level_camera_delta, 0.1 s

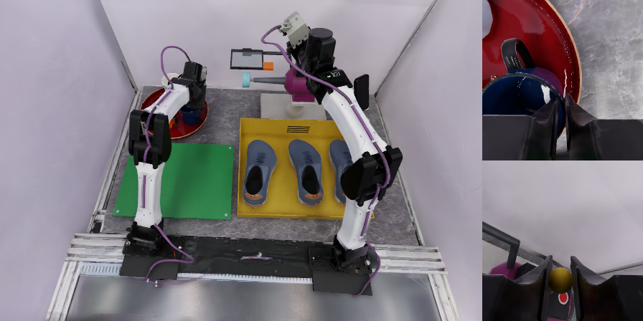R 215 523 717, -4 17 98, 76 -63 14, 22. L -161 820 735, 5 80 59, 100 1 -10, 7. Camera 903, 1 86 50, 100 -2 0

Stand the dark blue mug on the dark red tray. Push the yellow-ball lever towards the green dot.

R494501500499494500478 L503491506504501500493
